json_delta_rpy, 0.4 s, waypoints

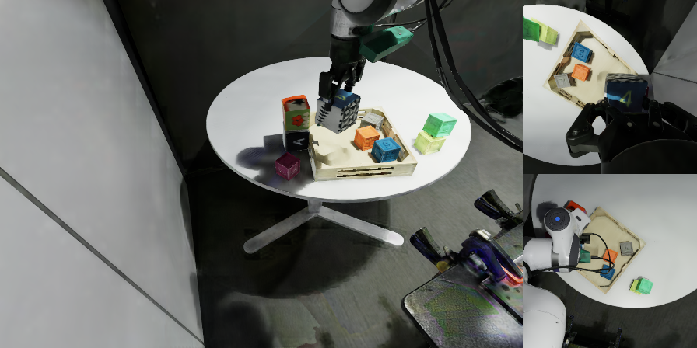R 603 140 214, 1 1 -100, -26 97 1, 70. Camera 139 542 568, 66 -24 -71, -42 -90 -9

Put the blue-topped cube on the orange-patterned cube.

{"arm": {"position": {"x": 96.7, "y": 31.5, "z": 68.6}, "rotation": {"roll": -0.7, "pitch": 0.5, "yaw": -24.9}, "grip": 0.34}}
